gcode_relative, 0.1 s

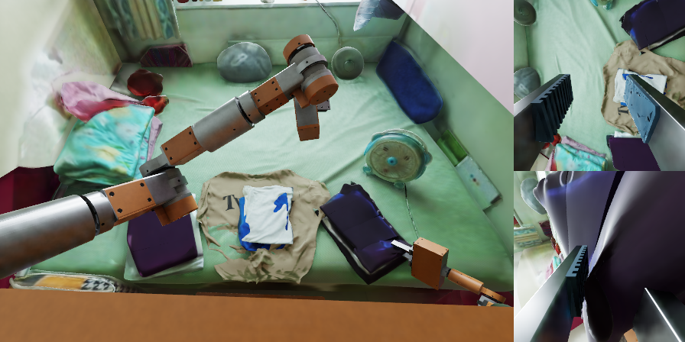R 419 -520 57, 66 57 -49, -45 -21 -86, 21. L 566 -113 559, 47 -22 -86, -88 -11 -45, 45. Base. Camera 61 0 990, 61 2 -79, 3 -100 -1

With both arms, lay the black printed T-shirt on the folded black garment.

T1 G91 G1 X-0.2 Y-1.7 Z-1.0 A0.0 B0.0 C0.0 S32.4
T2 G91 G1 X0.1 Y0.0 Z-0.8 A0.0 B0.0 C0.0 S45.0
